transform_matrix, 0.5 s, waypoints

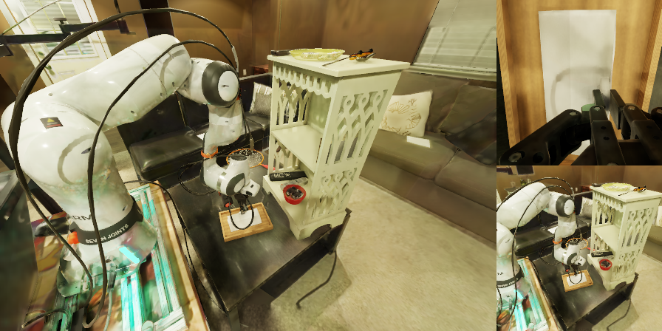R 432 166 61, 1 1 -100, 21 98 2, 9. Camera 138 -424 824, 40 71 -58, 86 -51 -3
matrix: -0.977 0.212 0.010 0.432 0.212 0.977 0.014 0.166 -0.007 0.016 -1.000 0.061; gripper: 0.009

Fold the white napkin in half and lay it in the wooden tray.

matrix: -0.970 0.243 0.004 0.438 0.243 0.970 0.000 0.177 -0.004 0.001 -1.000 0.036; gripper: 0.000
